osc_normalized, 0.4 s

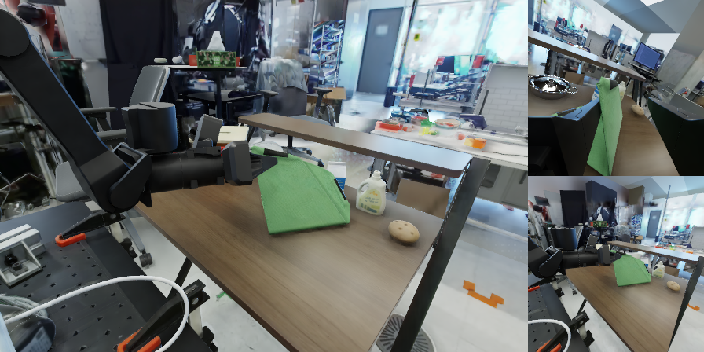R 562 -31 140, 94 -35 -4, -30 -86 41, 54. Camera 253 -336 311, 65 64 -41, 71 -71 2

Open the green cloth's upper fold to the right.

[-0.015, -0.050, 0.013, 0.164, 0.093, -0.049, -0.14]
